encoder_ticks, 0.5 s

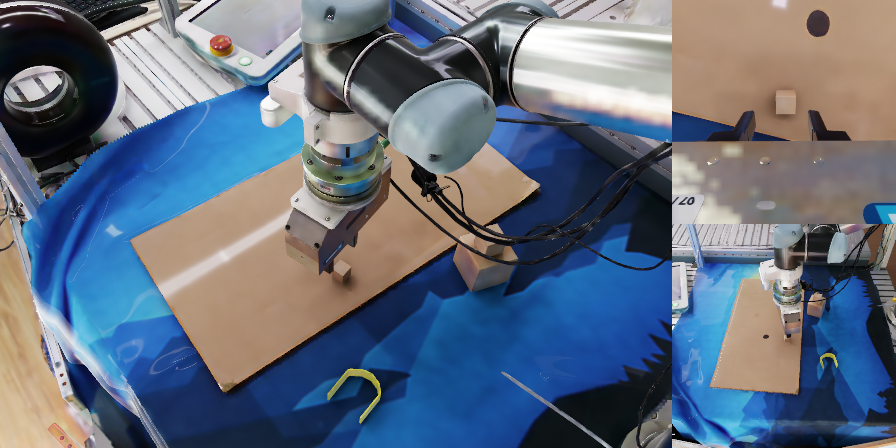R joints -1 -89 112 -114 -90 -14, 464 103 68, 0 1 -100, 22 -98 -1, 45. Camera 131 391 712, 46 -39 -80, -64 -77 1
2036,1038,3322,756,1026,1894,45

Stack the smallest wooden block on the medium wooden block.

2014,959,3445,605,1053,1875,46
